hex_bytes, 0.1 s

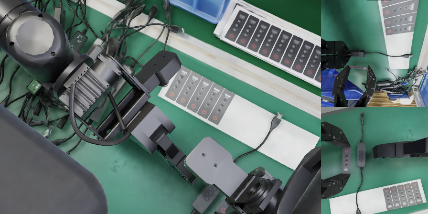R 135 704 7, -5 100 5, 66 0 75, 71. L 59 693 49, 55 68 -48, 51 -73 -45, 0. Camera 750, 1 97 24, 100 -1 0

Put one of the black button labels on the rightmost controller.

80C7FA7F97FF8077E96E67F7809801800800800FFF
